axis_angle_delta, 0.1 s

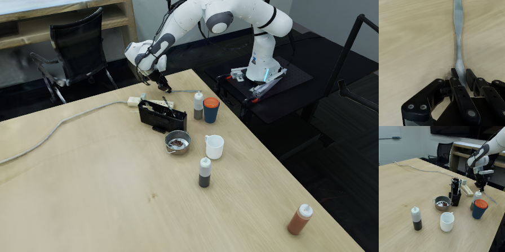R 479 -223 16, -52 28 -81, 47 88 0, 21. Camera 1013 934 964, -36 -61 -70, -86 50 0

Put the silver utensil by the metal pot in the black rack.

position: 0.2 0.1 0.8; rotation: 0.26 -0.92 0.29 1.5; gripper: 0.0
